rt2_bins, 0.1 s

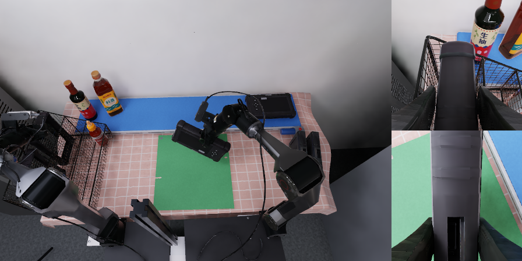R 297 -55 188, 15 41 -90, 92 -40 -3, 37. L 334 554 257, 77 0 -64, -1 -100 -1, 38. Camera -140 -20 965, 51 -1 -86, -5 -100 -2

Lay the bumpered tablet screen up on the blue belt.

0 131 128 129 133 131 115 255 128 128 128 128 128 128 255
